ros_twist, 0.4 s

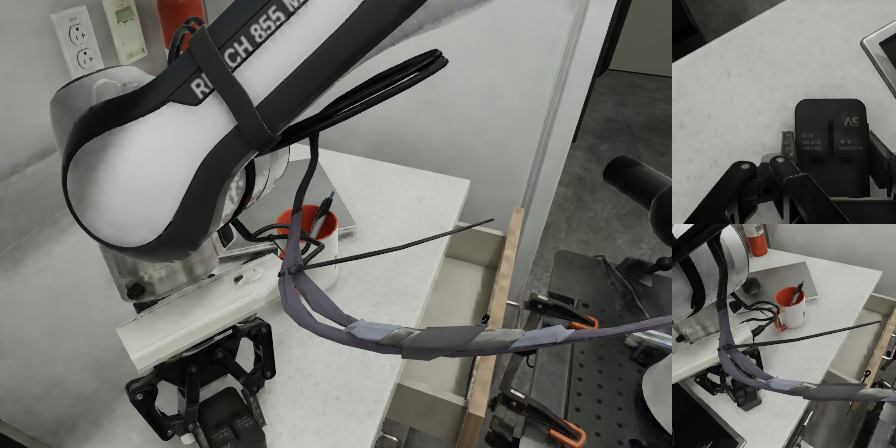R 481 318 213, -38 20 -91, 47 88 0, 49. Camera 279 499 667, 34 -71 -61, -90 -43 0

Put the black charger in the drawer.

twist: {linear: {x: -0.060, y: -0.082, z: 0.099}, angular: {x: 0.01, y: 0.00, z: -0.34}}
gripper: {position: 0.008}
